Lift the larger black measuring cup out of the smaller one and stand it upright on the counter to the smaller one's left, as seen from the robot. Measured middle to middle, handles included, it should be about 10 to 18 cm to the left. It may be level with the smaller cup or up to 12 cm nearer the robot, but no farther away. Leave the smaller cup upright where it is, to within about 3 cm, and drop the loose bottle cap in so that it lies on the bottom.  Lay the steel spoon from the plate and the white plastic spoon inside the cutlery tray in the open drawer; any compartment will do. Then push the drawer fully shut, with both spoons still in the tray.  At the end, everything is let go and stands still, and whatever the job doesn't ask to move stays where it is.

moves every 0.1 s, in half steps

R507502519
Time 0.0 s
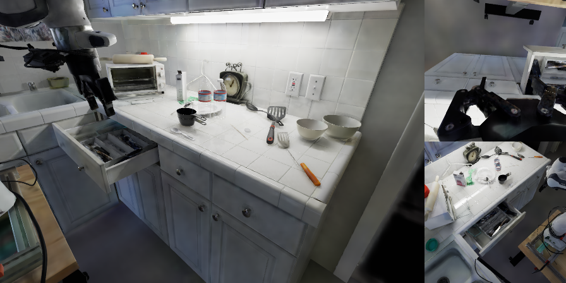C527 R423553393508599509421501561084e316455333

R514502538498502499500
R531506580498502496491
R547506619496504495491
R561508652494506494487
R572512671493506496493
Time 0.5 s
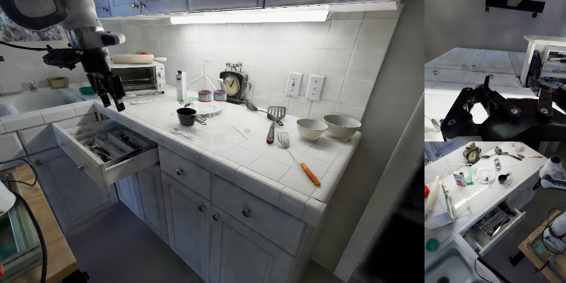C527 R427554408513599508421505562070e325451339

R578516680492508497488
R583518683492508497493
R585520684492508497488
R587520686493508496492
R587520686492508495488
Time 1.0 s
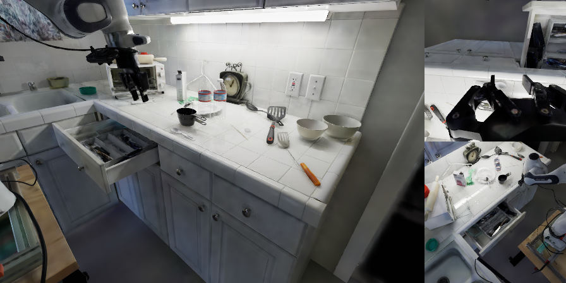C527 R438556439517598504424510564052e345448361

R588518687493508493493
R589518685491508492488
R588516684491508492493
R585526673488508492488
R585534666488508492492
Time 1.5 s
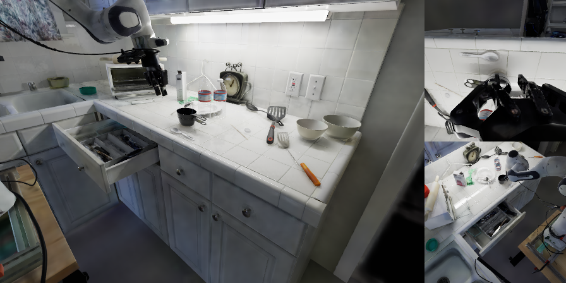C527 R449559471522598501426516566035e363454384

R580556638492508495494
R573574615492506497500
R561574578494504498500
R550566552494504498500
R537536531495504497500
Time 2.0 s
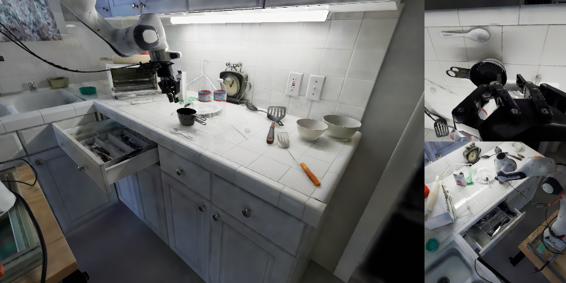C527 R458573487523597498428518567031e374466400

R527512520
R520494513
R515488510
R513490506
R509494504
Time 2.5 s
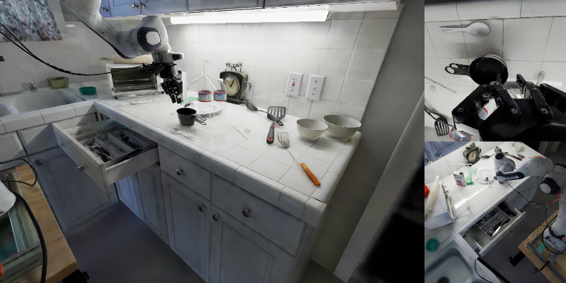C527 R461573489524597498429519567031e376469402

R504500501
hold
hold
hold
hold
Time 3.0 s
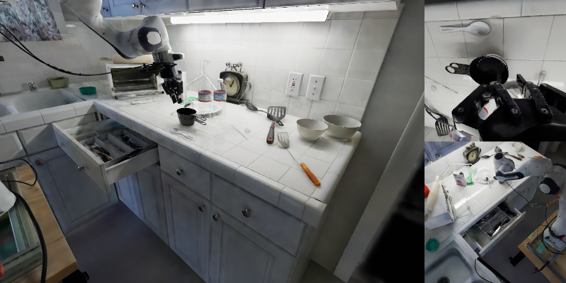C527 R461573489524597496429520568031e377470403

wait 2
R504516505
R506530509500502500500
R507532512
R510536511
R512534510
R513530509
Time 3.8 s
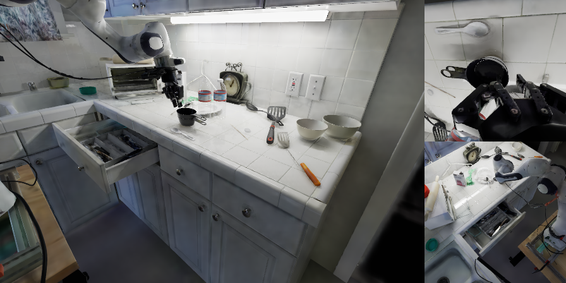C527 R461579490523597495430521568031e378472405

R515526510
R512524510
R512518510
R511516509
R511518509
